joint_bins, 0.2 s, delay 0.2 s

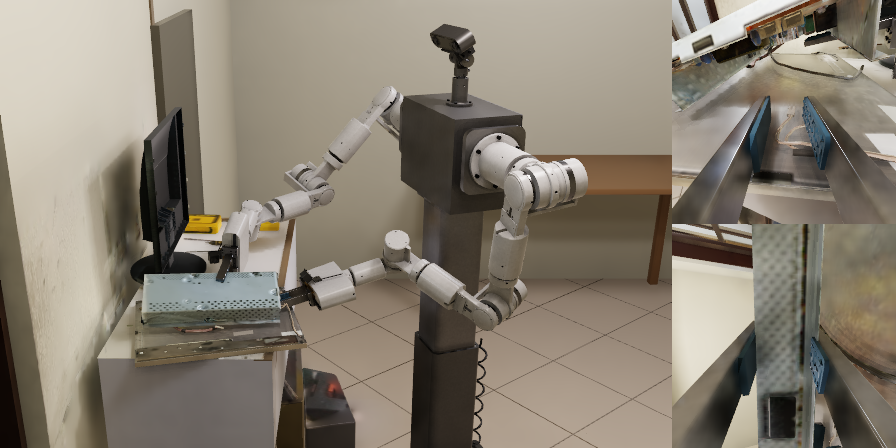R joints -48 91 60 -49 89 42 8, 624 47 83, 44 86 -26, -1 -28 -96, 30. L joints -83 -108 153 -97 -99 -65 119, 504 82 28, 98 -1 -20, -1 -100 0, 25. Torso joints 396. Base. Camera 903 1736 849, -30 -89 -34, -95 32 0

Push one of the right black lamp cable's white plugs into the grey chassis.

128 128 128 128 128 128 128 0 125 129 132 130 126 123 125 71 128 128 128 128
